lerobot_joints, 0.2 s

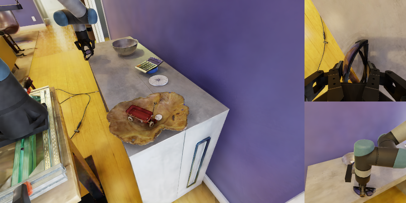R joints -130 -47 89 -132 -90 -8, 336 605 40, -1 -1 -100, 85 -53 0, 44. Camera 222 -532 438, 36 67 -65, 86 -51 -6
{"j1.pos": -130.2, "j2.pos": -46.7, "j3.pos": 89.3, "j4.pos": -132.1, "j5.pos": -90.1, "j6.pos": -8.1, "grip.pos": 52}

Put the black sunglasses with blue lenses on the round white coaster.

{"j1.pos": -130.2, "j2.pos": -48.6, "j3.pos": 89.0, "j4.pos": -130.2, "j5.pos": -90.1, "j6.pos": -8.1, "grip.pos": 5}
